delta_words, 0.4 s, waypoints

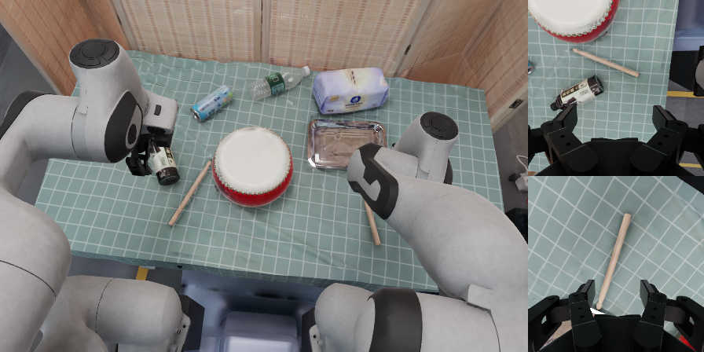R 325 900 364, 0 100 1, -91 0 -42, 52. L -241 748 392, -1 100 3, -10 2 -100, 85. Camera 1074, 1 91 41, 100 -2 0

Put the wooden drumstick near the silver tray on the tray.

R right 8 down 107 away 4 tipnear 1 cw 18
